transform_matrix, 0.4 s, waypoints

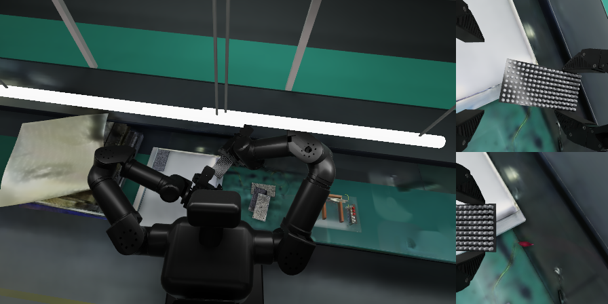R 457 -38 190, 29 12 -95, -54 -80 -26, 67. L 347 47 155, 63 -11 -77, -40 -90 -20, 91. Camera -147 -40 1260, 52 0 -86, 5 -100 2
right matrix: 0.794 -0.537 0.286 0.457 -0.586 -0.801 0.120 -0.038 0.164 -0.263 -0.951 0.190; gripper: 0.067
left matrix: 0.671 -0.398 0.626 0.347 -0.432 -0.896 -0.105 0.047 0.602 -0.200 -0.773 0.155; gripper: 0.091

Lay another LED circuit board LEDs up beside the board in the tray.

right matrix: 0.857 -0.446 0.256 0.457 -0.486 -0.866 0.120 -0.041 0.168 -0.227 -0.959 0.176; gripper: 0.056
left matrix: 0.645 -0.404 0.649 0.351 -0.445 -0.889 -0.111 0.030 0.621 -0.217 -0.753 0.154; gripper: 0.090
